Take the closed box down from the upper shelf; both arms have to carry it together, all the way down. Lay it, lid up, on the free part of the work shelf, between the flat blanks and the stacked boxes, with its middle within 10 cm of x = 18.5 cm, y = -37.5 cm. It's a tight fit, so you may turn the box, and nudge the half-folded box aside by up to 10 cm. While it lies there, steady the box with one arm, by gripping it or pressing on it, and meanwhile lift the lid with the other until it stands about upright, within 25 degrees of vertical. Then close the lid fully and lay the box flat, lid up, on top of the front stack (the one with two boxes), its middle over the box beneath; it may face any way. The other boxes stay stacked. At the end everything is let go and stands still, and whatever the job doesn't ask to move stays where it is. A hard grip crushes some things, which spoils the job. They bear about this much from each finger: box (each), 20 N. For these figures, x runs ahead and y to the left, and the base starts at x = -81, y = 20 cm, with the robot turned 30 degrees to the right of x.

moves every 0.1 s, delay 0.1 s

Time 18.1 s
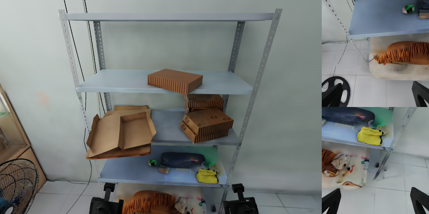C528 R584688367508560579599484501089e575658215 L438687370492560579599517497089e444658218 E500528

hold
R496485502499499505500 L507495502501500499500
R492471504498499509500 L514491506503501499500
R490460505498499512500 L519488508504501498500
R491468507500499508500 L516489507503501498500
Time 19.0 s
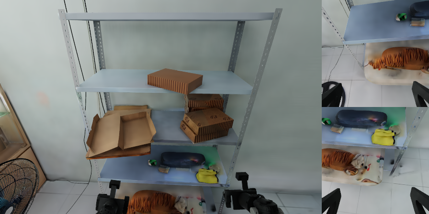C528 R579670369492565576600508503089e579657221 L447683373497557582599514495089e448658219 E500528

R491468505498498508500e571484514 L515488507504501498500
R499464504497498508500e580477518 L515487507504501499500
R497457505497498510500e578472523 L518486508504501498500
R494463505498497508500e562475521 L515488507504501498500
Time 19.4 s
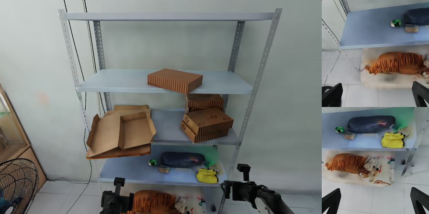C528 R575661370483565574598520505089e595653226 L452680375499553585599512494089e450659220 E500528

R493459505497497509500e549477523 L515488507504500499500
R494457506497498510500e540478524 L516488508504500499500
R492454507498498510500 L520486509504501498500
R495469505500498506500 L516488507503501498500
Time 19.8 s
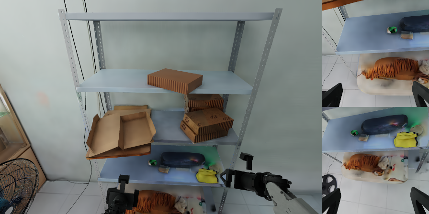C528 R572646372471565570594534506089e610647233 L458676377501549587599510493089e453659222 E500528

R493472504499498507500e515488514 L513489507503501499500
R489470503497498509500e517486517 L515488508504501499500
R490463505497498510500 L519485509505501498500
R500467508501500506500 L516488507504501498500
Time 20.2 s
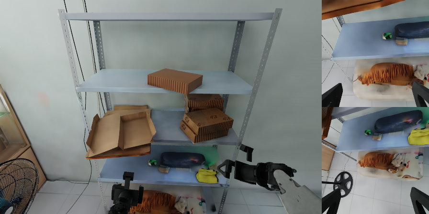C528 R568636373462564567589546507089e615643239 L464673380503546589599508492089e455659223 E500528

R494468505500499507500e515486514 L515489506503501498500e500499505
R487469502498499510500e518483515 L515488507503501499500e498499506
R487464503497498511500 L520486509504501498500
R501469507501501505500 L510489507504500499500
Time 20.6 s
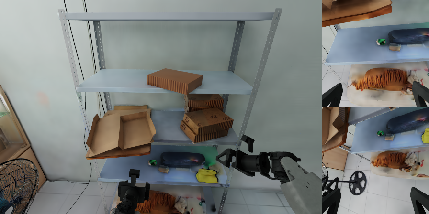C527 R570620375452560564582557508089e627634246 L477665381504542591599507492089e466654224 E500528

R494470504500500507500e518483512 L511489507504500499500
R488470501499500510500e522479511 L516489507504501499500e500498506
R489467501498500510500 L521487509504501498500e500498508
R496458506500503510500 L522484510504502498500
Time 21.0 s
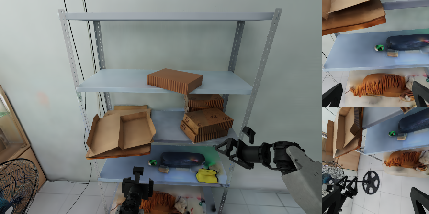C527 R567610376445554563574567506089e631629251 L483661384506538592600505492089e467654226 E500528

R488458503500503512500e513483513 L518483510505501498500
R483466500500502511500e518480510 L515485509505500498500
R485469498500502510500 L520486509504501498500
R492463501501505511500 L526485509504502497500e502498510
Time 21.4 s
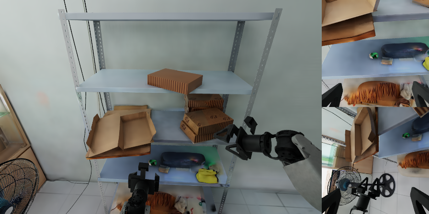C527 R561596376439545565562578503089e634625256 L488657387508533594600503491089e468653229 E500528

R489469500500504510500e502493508 L521485509505501498500e498498510
R480470496500503511500e500495508 L519484510505501498500
R481468496500505512500 L517485511505501499500
R489471498501506509500 L514487509504500498500
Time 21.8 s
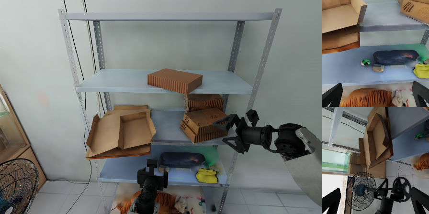C527 R557584376438536570550587499089e633624259 L496653390510527596599501489089e470653232 E500528

R482471496501506511500 L511490505
R478471494501508513500e484507508 L506495501e492499504
R481476494501506510500e489504506 L501498500e486499504
R481476493502506509500 L499498501
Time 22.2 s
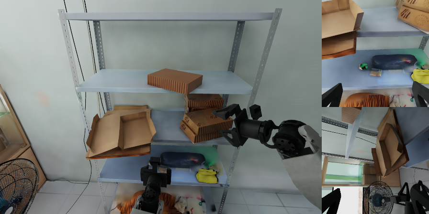C527 R550574374441526576535593496089e627627261 L502651391512526596599498488089e470653234 E500528

R481471494501509512500 L493497502
R483477495501507510500 L497496502
R479476492502505509500 L500497501
R483478494501507509500e484502510 L501498500
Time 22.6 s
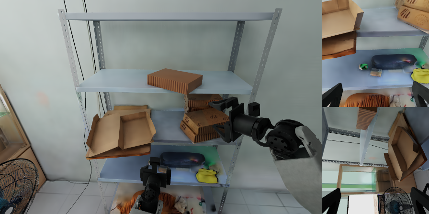C527 R545566373446518583523597494089e621629264 L500650391511525596599499489089e468653234 E500528

R485477495501508509500e486500511 L500499500e491499502
R487483495502503505500 Le490499502
R491486497501503505500
R492489498500503505500 L498499501
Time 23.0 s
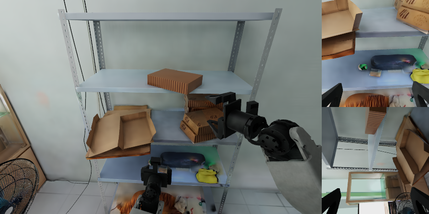C527 R542559372452513587513599493089e616630267 L500650391511525596599500489089e466652235 E500528

R491488497500504505500e497496508
R489489496501502504500e502493507
R493489497501502503500
R498490499501503502500
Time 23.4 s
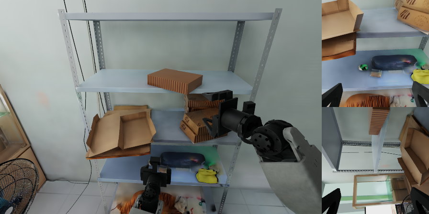C527 R538556371455510589507600493089e615630269 L500650391511525596599500489089e466652235 E500528

R496491498501502502500
R494492497501502503500e502494506
R493494497500501503500e505493505 Le494499501
R496496498 Le494499501
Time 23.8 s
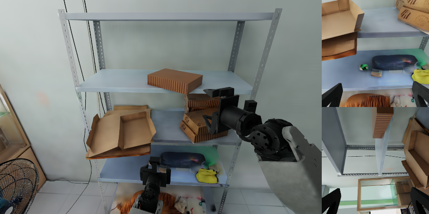C527 R536554370457508590503600493089e614629271 L500650391511525596599499489089e465652235 E500528

R501496500
R501498500
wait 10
B505499500
B510498499
B515498498
